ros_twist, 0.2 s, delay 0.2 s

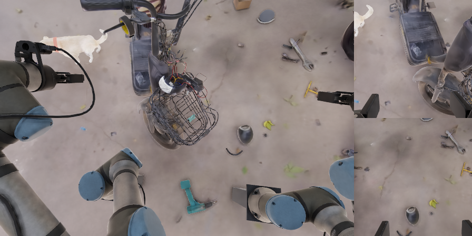R 380 -442 922, 50 -1 -87, 0 -100 2, 88. L 373 440 926, 50 2 -86, 2 -100 -1, 88. Camera 89 -11 1489, 29 9 -95, 12 -99 -6

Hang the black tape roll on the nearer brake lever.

right_twist: {linear: {x: 0.156, y: 0.196, z: 0.129}, angular: {x: 0.09, y: -0.12, z: 0.34}}
right_gripper: {position: 0.088}
left_twist: {linear: {x: 0.000, y: 0.000, z: 0.000}, angular: {x: 0.00, y: 0.00, z: 0.00}}
left_gripper: {position: 0.088}
